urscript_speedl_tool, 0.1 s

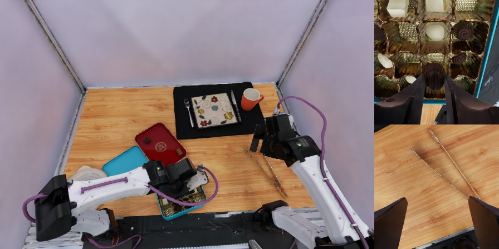R 310 690 343, 21 80 56, 95 -3 -31, 84. L -36 789 204, 30 95 11, 33 0 -94, 26. Camera 874, 1 83 55, 100 -1 0

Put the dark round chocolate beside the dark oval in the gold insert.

speedl(in_tool([0.000, 0.000, 0.000, 0.00, 0.00, 0.00]), a=5) # right
rq_move(0) # right
speedl(in_tool([0.002, -0.002, 0.063, -0.01, 0.12, -0.06]), a=5) # left
rq_move(212) # left
